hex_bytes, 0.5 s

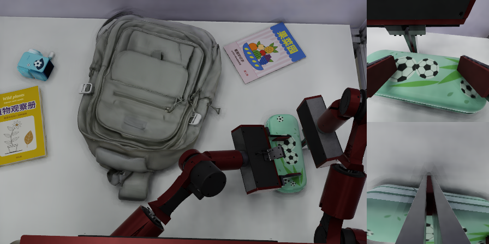R 328 951 285, 1 100 0, 21 -1 -98, 0. L 269 911 243, 87 46 17, 19 0 -98, 92. Camera 969, 0 94 35, 100 0 0

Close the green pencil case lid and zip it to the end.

84A68A804800800800FFF8008027FF80080080000E
